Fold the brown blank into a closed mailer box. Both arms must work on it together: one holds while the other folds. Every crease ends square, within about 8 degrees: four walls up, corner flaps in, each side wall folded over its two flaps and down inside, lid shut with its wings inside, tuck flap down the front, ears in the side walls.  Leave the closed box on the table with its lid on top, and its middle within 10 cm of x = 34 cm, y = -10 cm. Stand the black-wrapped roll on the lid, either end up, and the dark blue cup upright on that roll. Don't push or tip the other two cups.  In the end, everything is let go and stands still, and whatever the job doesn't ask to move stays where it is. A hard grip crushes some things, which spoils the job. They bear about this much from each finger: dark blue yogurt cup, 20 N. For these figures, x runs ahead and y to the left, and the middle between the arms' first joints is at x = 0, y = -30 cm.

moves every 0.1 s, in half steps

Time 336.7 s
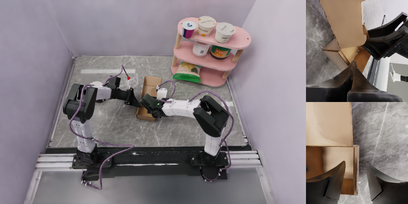C559 R508723370503572569598509485050 L489719375591541500536420452000

R487422513516502521500
R489428512515502519500
R490432511514502517500
R494450509511502514500
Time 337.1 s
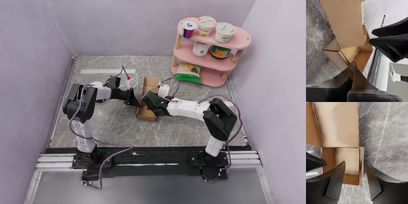C559 R507714371498568573597518486050 L489719375591541500536420452000

R495466508508500509500
R500478500509486504500
R505486492513470499500
R507484486516458495493
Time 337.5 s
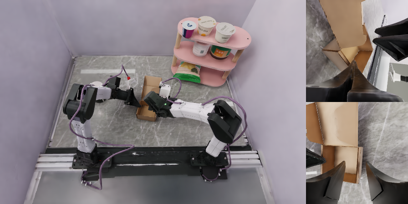C559 R509713369494566575598517493049 L489719375591541500536420452000

R498474489518450498493
R487468494519446500491
R484472494521442499500
R485474491519440497494
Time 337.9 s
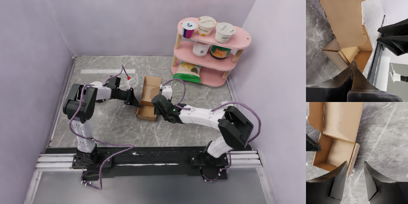C559 R513712366479562576598512517040 L489719375591541500536420452000

R484474489521440499500
R484472489521438499493
R482470487521438499495
R478472488522438500494
